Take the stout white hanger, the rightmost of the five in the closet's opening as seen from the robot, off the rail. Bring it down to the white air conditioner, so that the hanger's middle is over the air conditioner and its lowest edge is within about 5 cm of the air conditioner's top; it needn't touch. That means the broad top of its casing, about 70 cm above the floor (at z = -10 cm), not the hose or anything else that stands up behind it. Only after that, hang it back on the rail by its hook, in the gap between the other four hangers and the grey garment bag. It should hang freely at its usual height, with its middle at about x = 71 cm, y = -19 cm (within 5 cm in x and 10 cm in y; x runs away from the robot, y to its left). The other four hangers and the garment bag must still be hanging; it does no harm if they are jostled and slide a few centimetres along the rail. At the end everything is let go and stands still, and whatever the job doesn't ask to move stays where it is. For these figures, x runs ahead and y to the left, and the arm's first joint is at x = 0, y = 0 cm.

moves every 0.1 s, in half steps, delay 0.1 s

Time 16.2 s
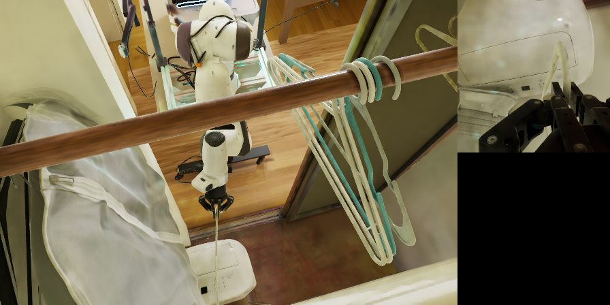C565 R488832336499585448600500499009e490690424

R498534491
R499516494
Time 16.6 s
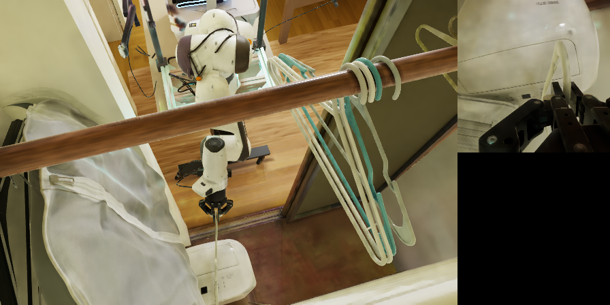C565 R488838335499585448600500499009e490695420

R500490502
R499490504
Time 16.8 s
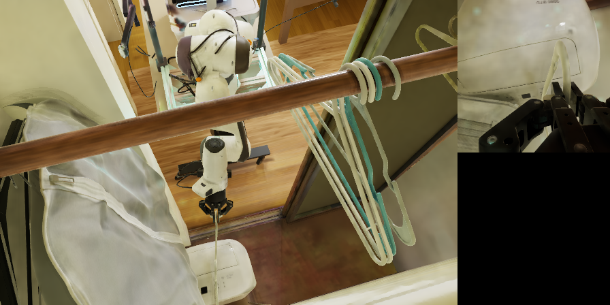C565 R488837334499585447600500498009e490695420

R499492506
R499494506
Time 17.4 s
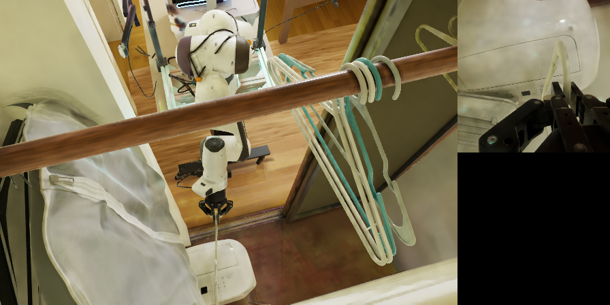C565 R488837334499584446600500499009e490695420

R499494506
R499494504
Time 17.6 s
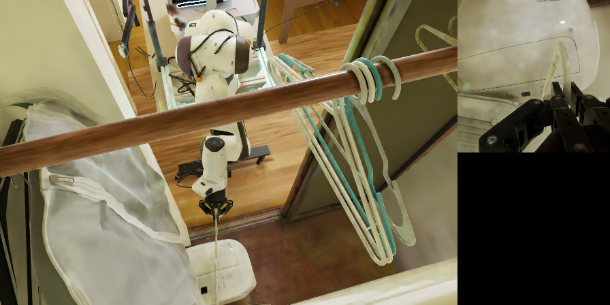C565 R488837335499584446600500499009e490695420

R500494502
R500496500
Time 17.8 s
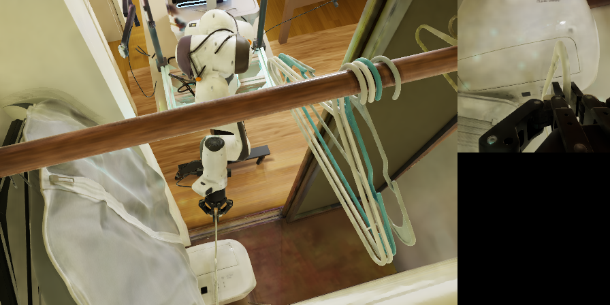C565 R488837335499584446600500499009e490695420

hold
hold
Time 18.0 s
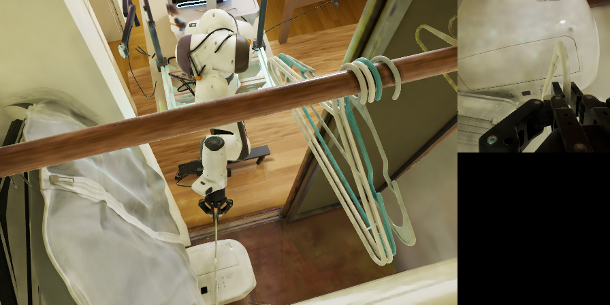C565 R488836335499584446600500499009e490695420

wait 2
R509474504
R518446510
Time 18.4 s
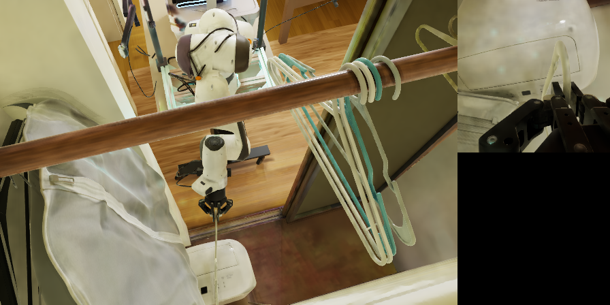C565 R488836335499584446600500499009e490694421

R531404517500496500491
R542372525502494500491
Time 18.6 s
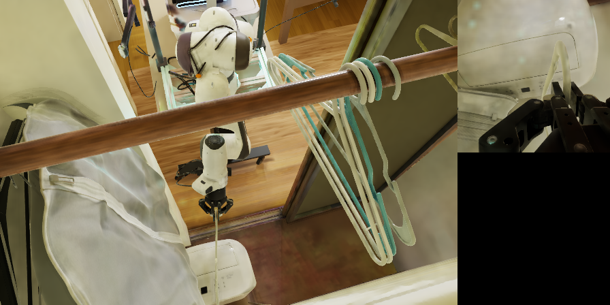C565 R489831335500583445600500500009e491691424

R546348535502492500491
R546338541502492498491
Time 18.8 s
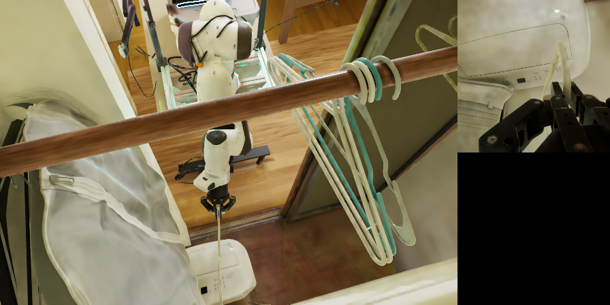C565 R492821335501583444600501502009e492684430

R539334545500494498491
R535334547500494500491
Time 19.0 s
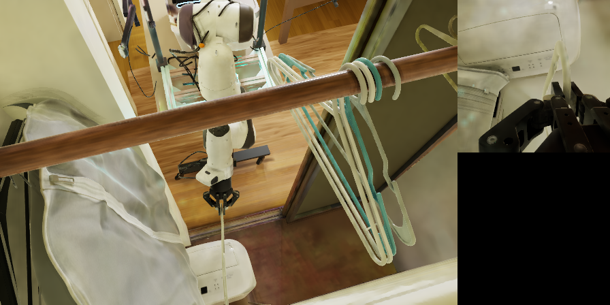C565 R495809337502583444600500504009e492677440

R523336546
R517336543500498500491
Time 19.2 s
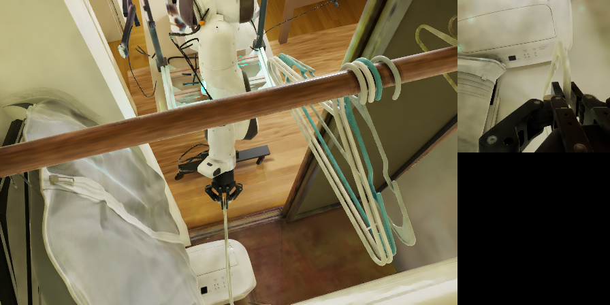C565 R497797339502582443600501505009e493670451

R510334539498498500491
R506334538496500499491
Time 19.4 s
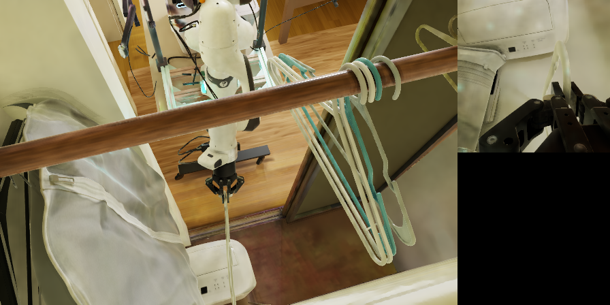C565 R498785341502582443600501505009e493666463

R504336538494500499491
R500336537492500498491
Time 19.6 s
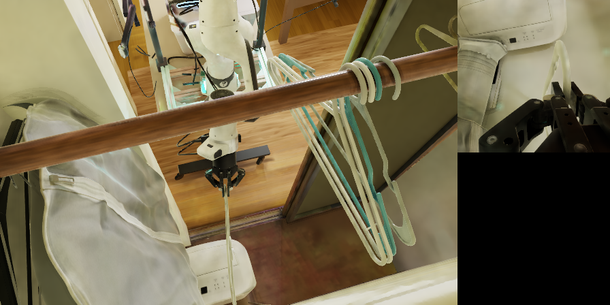C565 R498773343502581441600501505009e493664475

R498338536492500498491
R496338536490500498491
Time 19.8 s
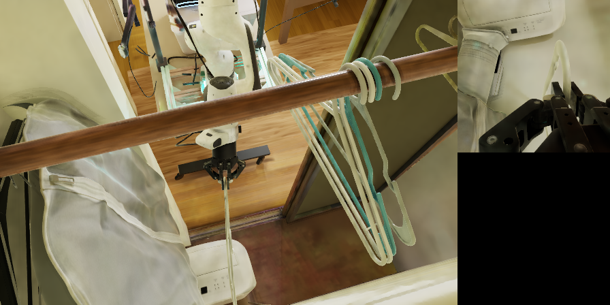C565 R497761345502579439600501505009e492663486

R494336536490500498491
R493336531490502498491
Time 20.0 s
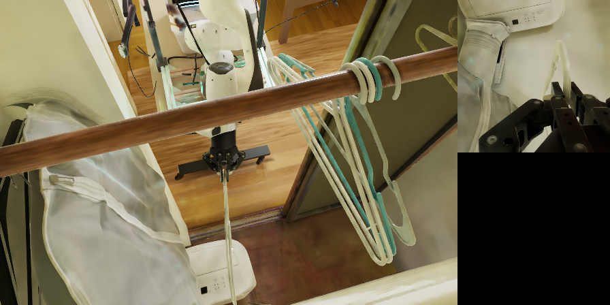C565 R497749348502578437600501504009e492664496

R494332527490502498491
R493330523490500498491
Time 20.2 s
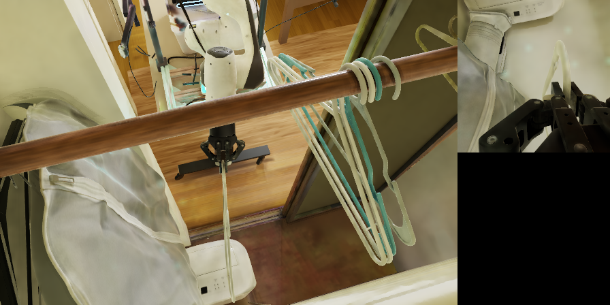C565 R496738351502576435600501504009e492666505

R494330519490500498491
R493330515490500498491
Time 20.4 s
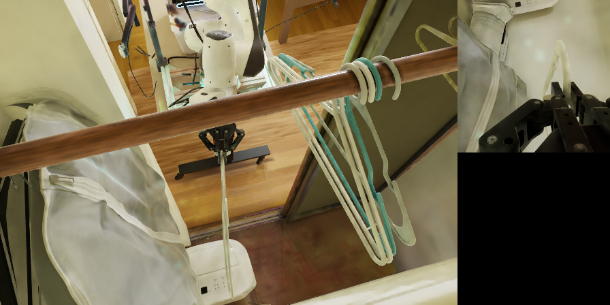C565 R495726353501574433600501503009e491668512

R491330512490500498491
R490330510490498498491
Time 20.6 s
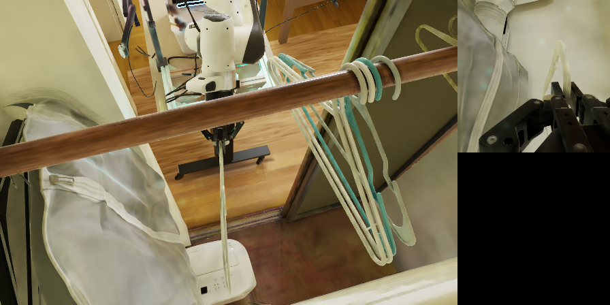C565 R494714355501572430600501502009e491669517

R484330509492496498491
R480332506492494498491
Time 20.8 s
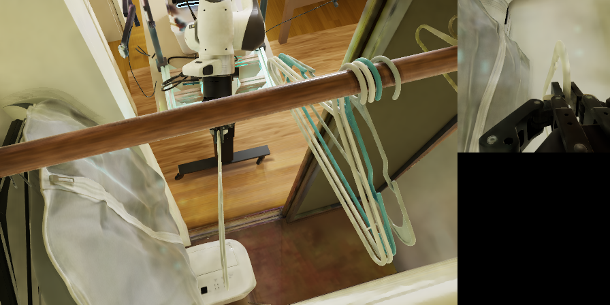C565 R493702357501570428600500502009e491671520

R477332503492492498491
R475332501492490498491
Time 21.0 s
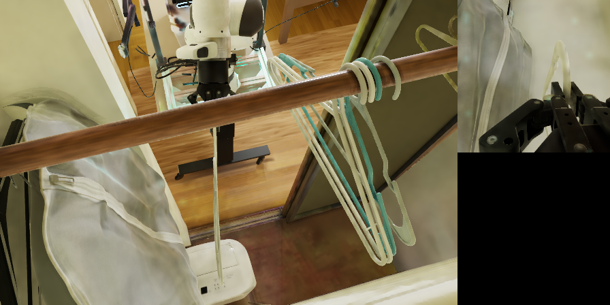C565 R489690359501568426600500501009e490672522

R478332497492486498491
R481332494494484499491
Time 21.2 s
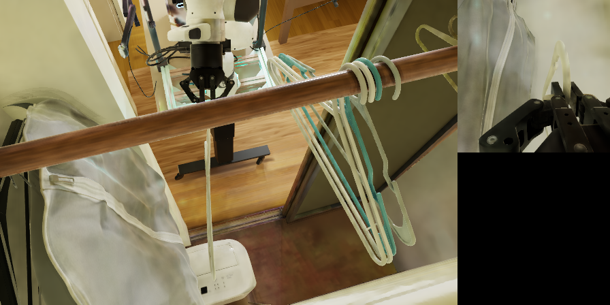C565 R486678361501566425600500502009e489672523

R484332488494484499491
R486330481494484499491
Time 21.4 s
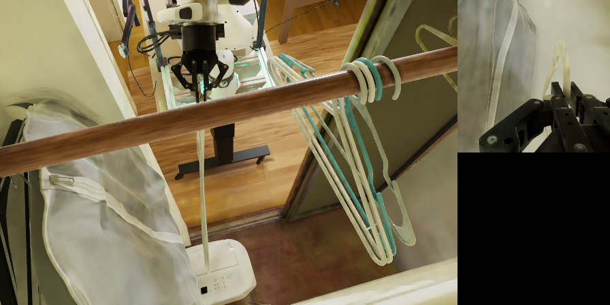C565 R483667363502564423600500503009e488672522

R490336471494484499491
R496342462494484499491
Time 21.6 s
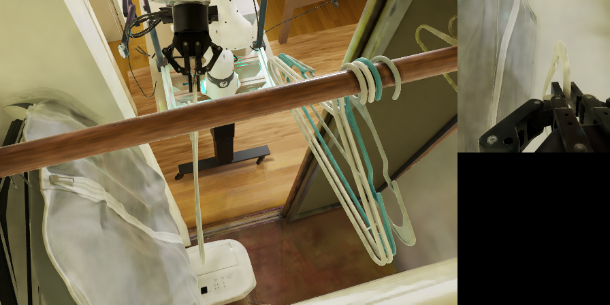C565 R480655364504562422600500505009e487671520

R504356456496486499491
R508366453496486499491
